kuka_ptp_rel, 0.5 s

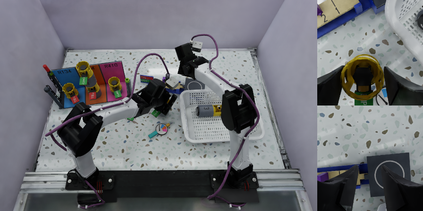R joints 25 120 100 -31 30 31, 500 -138 123, 69 -21 -69, -29 -96 0, 38. L joints -44 102 65 -5 -3 -2, 338 -14 90, 56 -49 -67, -66 -76 1, 67. Camera -165 19 967, 49 -1 -87, -1 -100 0

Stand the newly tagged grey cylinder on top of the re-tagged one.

R: GRIP(37.2)
L: PTP_REL {A1 -0.04, A2 0.04, A3 0.35, A4 -0.53, A5 -0.05, A6 -0.12}
L: GRIP(42.1)
